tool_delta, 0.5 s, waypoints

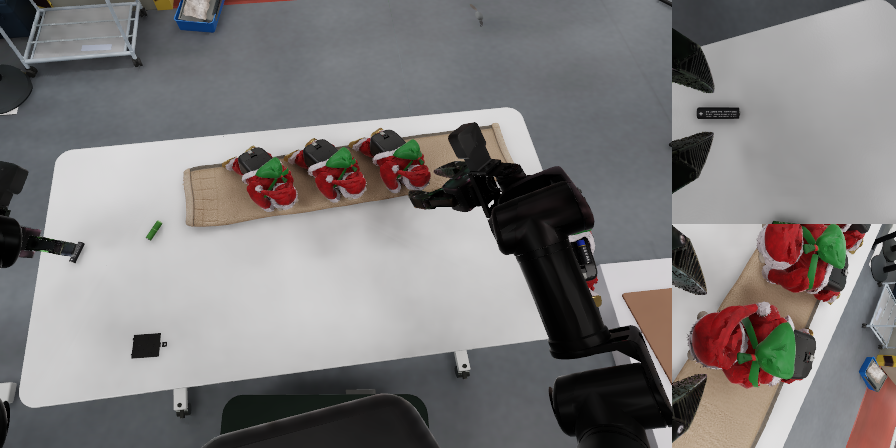R 198 818 467, -44 74 51, 76 0 65, 73. L -568 862 331, 6 96 27, 98 0 -22, 39. Camera 922, 1 91 41, 100 -1 0

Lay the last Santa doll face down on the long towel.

R486519437529460455520 L500500500500500500501
